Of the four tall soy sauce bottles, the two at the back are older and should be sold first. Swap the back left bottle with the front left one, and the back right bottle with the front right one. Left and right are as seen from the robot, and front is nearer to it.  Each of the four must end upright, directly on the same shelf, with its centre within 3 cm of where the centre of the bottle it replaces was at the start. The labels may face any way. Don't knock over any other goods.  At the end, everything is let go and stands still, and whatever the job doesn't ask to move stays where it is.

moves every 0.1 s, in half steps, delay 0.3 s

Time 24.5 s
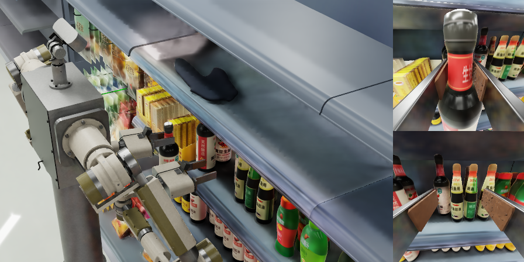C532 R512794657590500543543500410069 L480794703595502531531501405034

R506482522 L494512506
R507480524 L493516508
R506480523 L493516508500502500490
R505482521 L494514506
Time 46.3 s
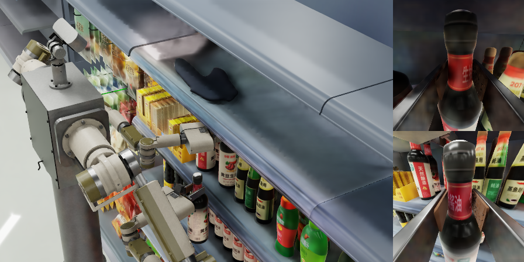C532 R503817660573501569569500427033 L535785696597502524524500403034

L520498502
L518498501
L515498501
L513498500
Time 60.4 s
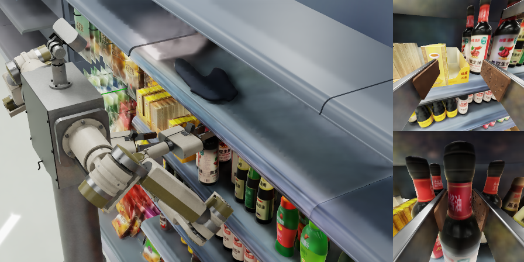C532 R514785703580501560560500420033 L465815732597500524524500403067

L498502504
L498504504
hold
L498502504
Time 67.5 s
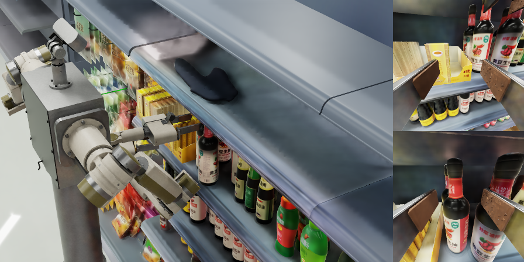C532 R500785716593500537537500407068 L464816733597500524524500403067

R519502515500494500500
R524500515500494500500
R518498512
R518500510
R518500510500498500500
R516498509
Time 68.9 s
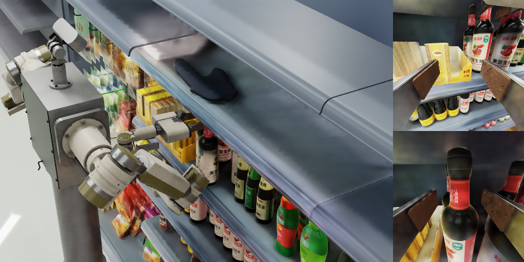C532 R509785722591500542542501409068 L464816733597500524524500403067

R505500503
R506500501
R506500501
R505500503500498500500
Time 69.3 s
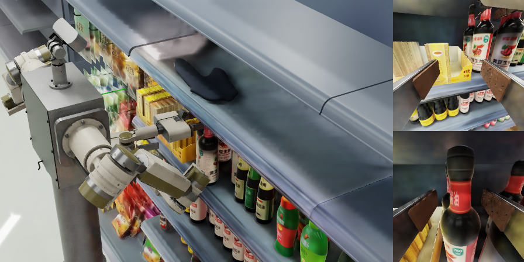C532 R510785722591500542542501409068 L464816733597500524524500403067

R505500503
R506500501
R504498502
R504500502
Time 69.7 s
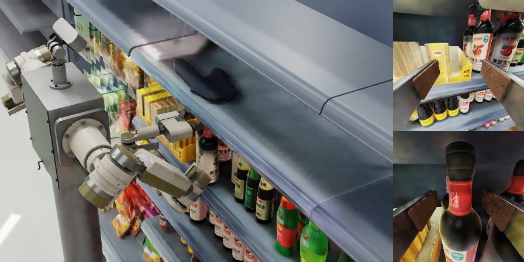C532 R512786723590500543543500410068 L464816733597500524524500403067

R505500503
R505500503
R502500501501500498460
R500500500501500498460
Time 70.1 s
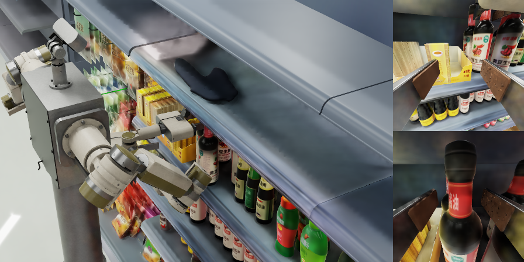C532 R512785723590500543543501410068 L464816733597500524524500403067

R500500500500500500460
R500500500500500500466
R501500498500500500468
R500500500500500500469
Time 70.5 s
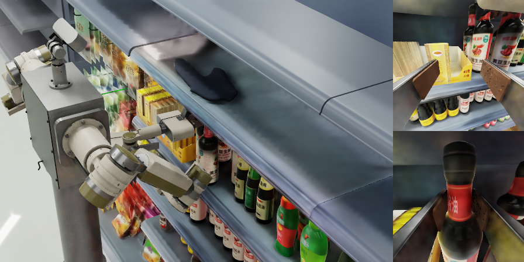C532 R513785724590499543543501410034 L464816733597500524524500403067

R500500500500500500469
R500496500
R500492500
R500494500
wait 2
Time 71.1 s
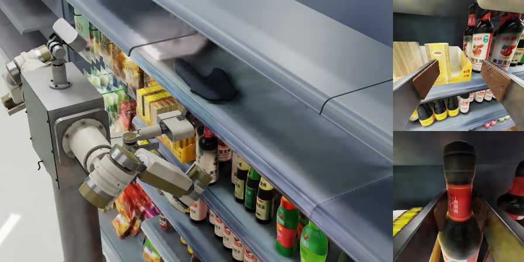C532 R513785723590499543543501410033 L464816733597500524524500403067

hold
R500496500
R500494500
R500496500
hold
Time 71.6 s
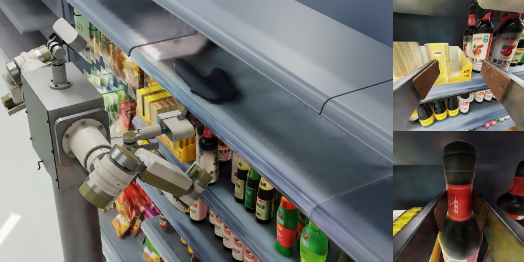C532 R513785723590500543543501410033 L464816733597500524524500403067

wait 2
R496494503
R494490503
R484494500500496500490
R475498496500492500490
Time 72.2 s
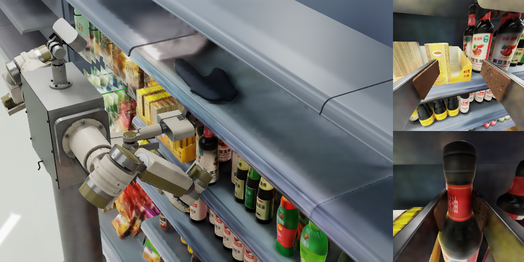C532 R513785723590501543543501410033 L464816733597500524524500403067

R472500494502492501490
R473500492502492501490
R476500494500492500490
R477500492500492500490
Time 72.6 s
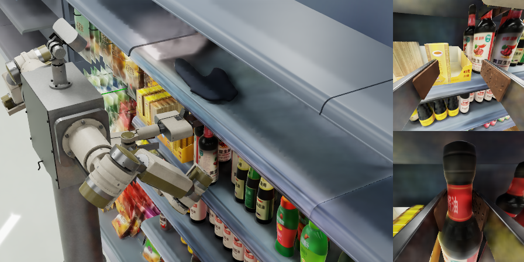C532 R510785722589501546546499411033 L464816733597500524524500403067

R476500489502492501490
R474500488502492501490
R481500490500494500490
R480500487500494500490
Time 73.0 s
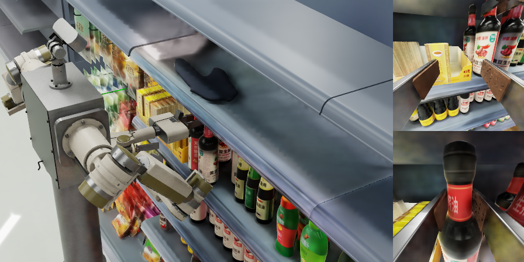C532 R504785721586501551551500414033 L464816733597500524524500403067

R477500483502492501490
R477502483502490501490
R482502483500492500490
R483502482500494500490
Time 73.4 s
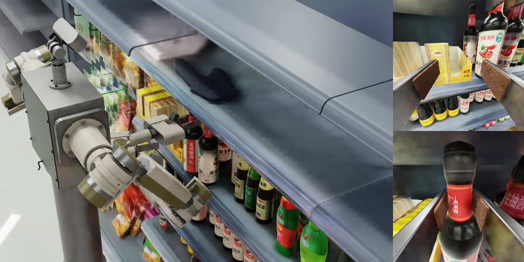C532 R500785718583501556556500417033 L464816733597500524524500403067

R481502481502492501490
R480502478501492503490
R481502476499492502490
R484502483500492500490
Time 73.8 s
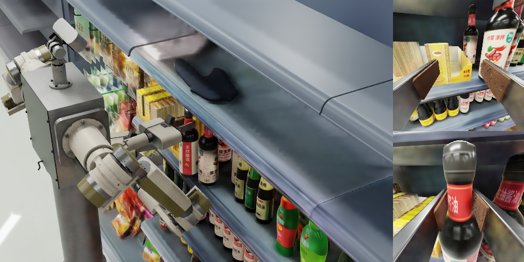C532 R496785715579501561561500421033 L464816733597500524524500403067

R488502480502494501490
R486500476502494501490
R484500475502494501490
R486500476500494500490
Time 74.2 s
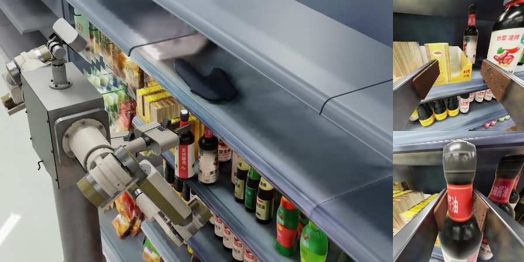C532 R492785710576501565565500424033 L464816733597500524524500403067

R486500476500492500490
R486500475502494501490
R487502473502496501490
R488502475500496500490
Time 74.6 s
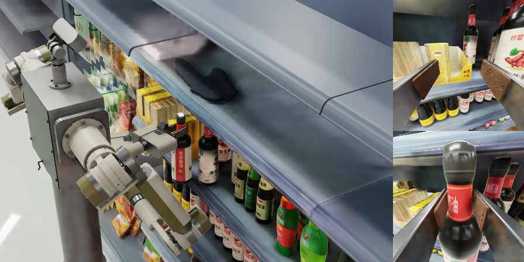C532 R489785706572501569569499428033 L464816733597500524524500403067

R491506475500496500490
R494512474
R496514478
R497514480
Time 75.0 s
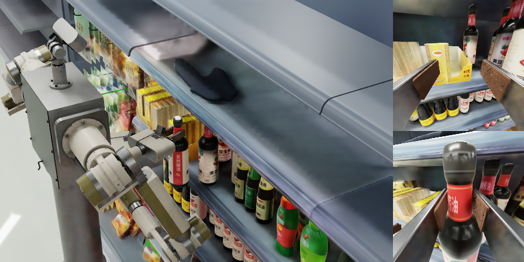C532 R486786700570501571571499430033 L464816733597500524524500403067

R500516479
R501516478
R504516480 L505488498500498500500
R504514484 L509478496500494500500
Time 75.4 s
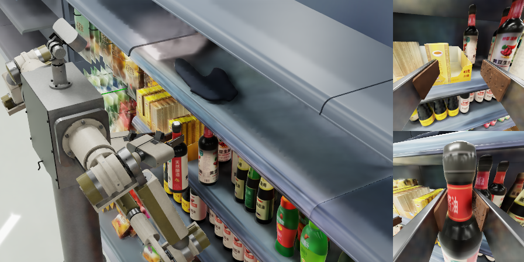C532 R486789695570501571571499430033 L464816733597500524524500403067

R504514484 L512474495500492500500
R503512486502502501490 L513476493497492501500
R501510489 L512476495498492499500
R501506494 L510474494500492500500
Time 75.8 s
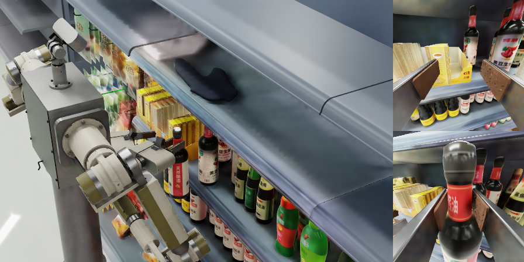C532 R487792692570501571571499430033 L465814733596500528528500404067

R501504494 L513474493500492500500
R501504494 L513472493498492499500
R501504494501502503490 L513474493498492499500
R503504495 L513474493500492500500
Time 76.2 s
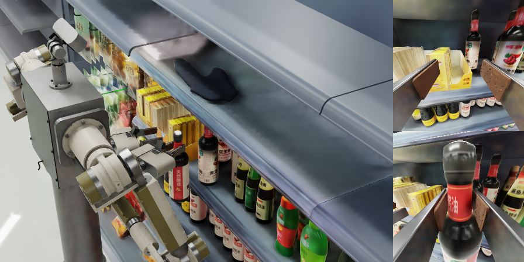C532 R487794690571501571571499429033 L467808732594500534534500406067

R501502498 L510480494500494500500
R502504496 L510478494498494499500
R501504494 L512476495500492500500
R501504494500502500490 L513474493500494500500
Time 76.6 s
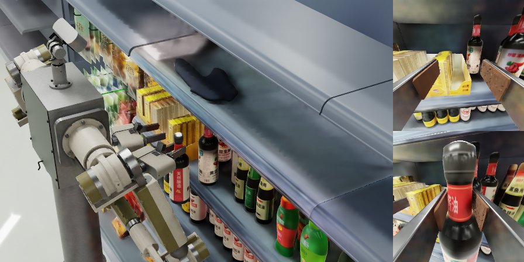C532 R488795689571502570570499429033 L469804731592500539539500408067

R502504496 L513474493498494499500
R502504496 L515472494498492499500
R500502496 L515472492500494500500
R500502496 L510482494
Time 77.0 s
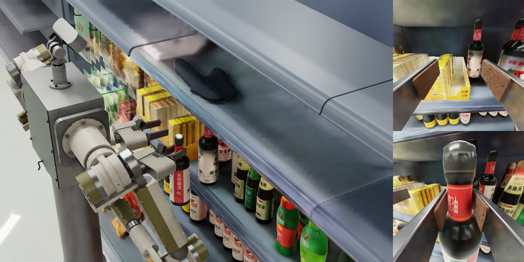C532 R488796688572502569569499428033 L472799730590500544544500410067

R502504496 L509482496500498500500
R503504495502502501490 L513478498500496500500
R503506495 L516474495
R501506494 L518476496501496498500
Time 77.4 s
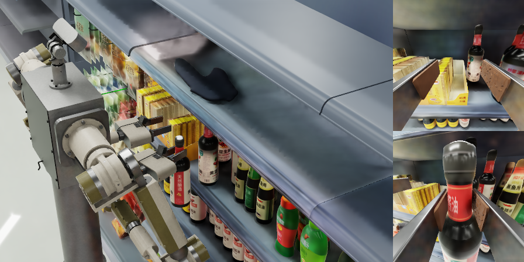C532 R488797687572502569569499428033 L474794730588501547547500412067

R502506492502502501490 L518476496
R503504495 L512482495
R503506495500502500490 L514484499
R506510489 L520484502
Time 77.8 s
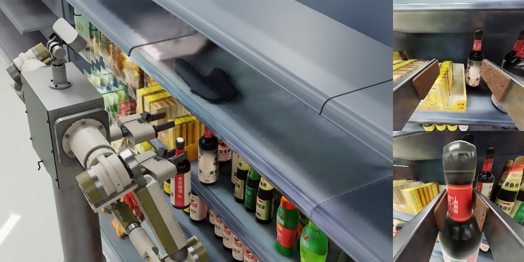C532 R489799686573502568568499427033 L477789729587500549549500413067

R505514487502504501490 L522480501
R505508491 L514488499
R505510491 L516496500
R508516486501504498490 L524500502
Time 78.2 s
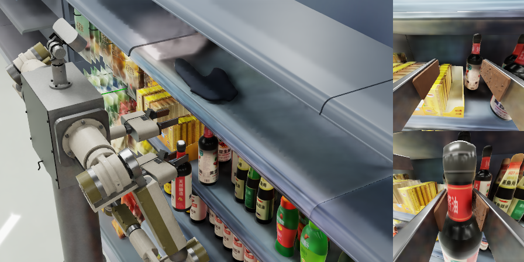C532 R490801684574502567567499426033 L481786729587500549549499413067

R510520481500506500490 L530498503
R508520481502506501490 L529498505
R510518482 L528498504500502500500
R509520484500504500490 L528498504
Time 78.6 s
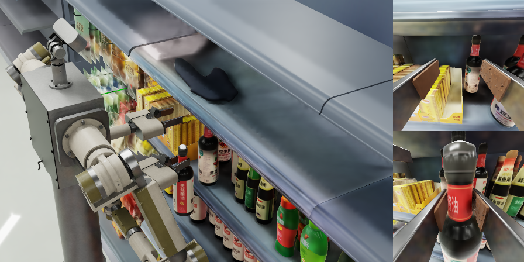C532 R492804681576501565565499424033 L485786729587500549549500413067

R510520482500506500490 L528498504500502500500
R510518482502506501490 L529498502500504500500
R510518482502506501490 L529500505
R510520482 L528500506500502500500
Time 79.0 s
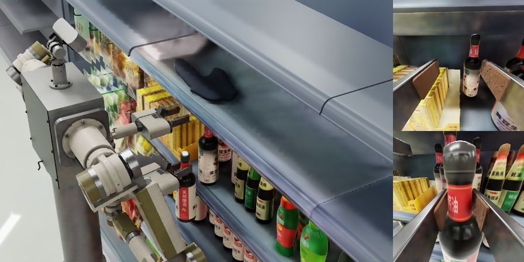C532 R494808677579501562562499421033 L491785730588500548548500412067

R510520482500506500490 L528498504500504500500
R510518481500506500490 L528498504
R509518484502506501490 L528500504500504500500
R510518482502506501490 L528500504
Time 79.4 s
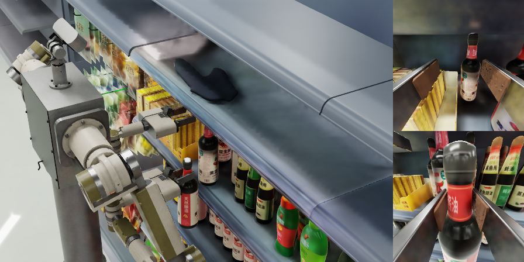C532 R496813673581501558558499419033 L497785730589500546546500411067

R509518484500506500490 L527498505500504500500
R505510491 L517498502
R504508493 L514498503500502500500
R505508491502502501490 L520500502500504500500
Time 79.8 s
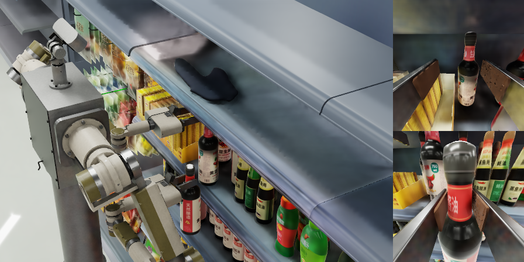C532 R498817670584501555555499416033 L503785731590500543543500410067

R505508491 L520500504
R504508493500504500490 L519500503500504500500
R504506493 L515498501
R501506494 L514500503500502500500
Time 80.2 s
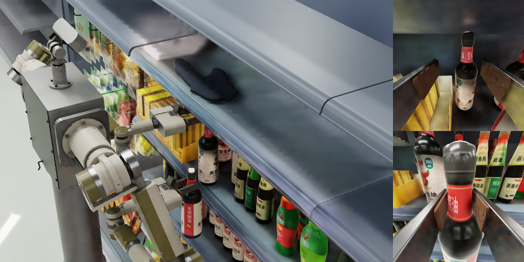C532 R499818668585501553553499415033 L507785731591500541541500409067

R501504494502502501490 L512500502
R503504495 L512500502501502498500
R503504495 L511500501
L506500501
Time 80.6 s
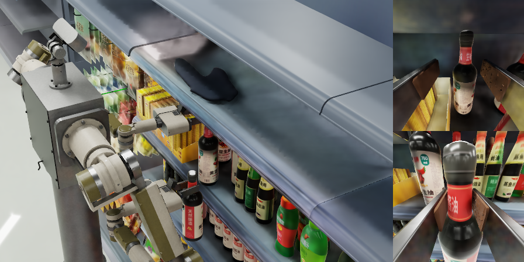C532 R500820666586501552552499414033 L510785732592501539539500408067

R501502498 L504500500500502500500
R501502498502502501490 L504500500
R502502496
R501502498
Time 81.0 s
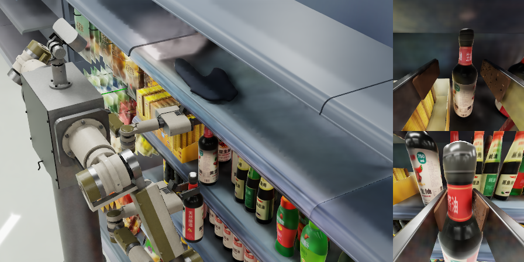C532 R500821666586501551551499414033 L512786732593500538538500407067

R502502496501502498490
R502502496
R501502498
R501502498
